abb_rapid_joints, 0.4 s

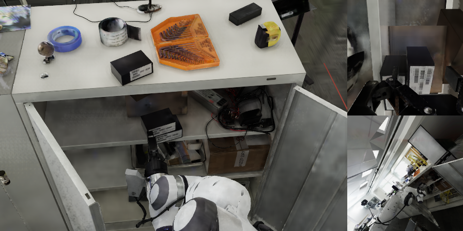R joints -4 84 34 -75 149 127 -110, 762 370 -252, 86 51 0, 0 0 100, 77. Camera -28 6 855, 63 22 -75, 34 -94 0
MoveAbsJ [-4.0,83.5,34.4,-75.3,149.3,126.5,-110.3], vmax, fine, tool0;
g_MoveTo 76.6;

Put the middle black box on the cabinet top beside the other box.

MoveAbsJ [-1.3,85.6,34.5,-68.8,149.0,129.9,-108.6], vmax, fine, tool0;
g_MoveTo 77.1;
